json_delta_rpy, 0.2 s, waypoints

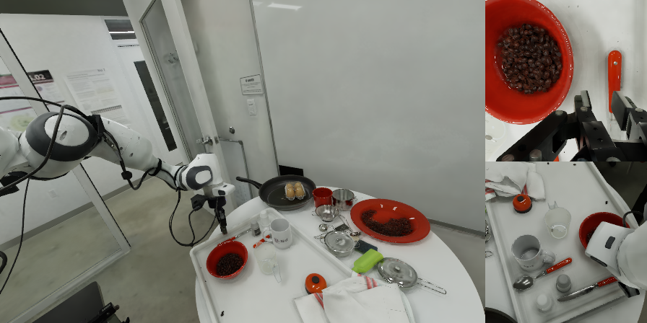R 623 155 89, -18 -18 -97, 39 89 -24, 29. Camera 305 -461 666, 59 71 -39, 69 -69 -21

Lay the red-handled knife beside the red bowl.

{"arm": {"position": {"x": 49.0, "y": -0.7, "z": 7.0}, "rotation": {"roll": 14.9, "pitch": 0.6, "yaw": 2.0}, "grip": 0.32}}
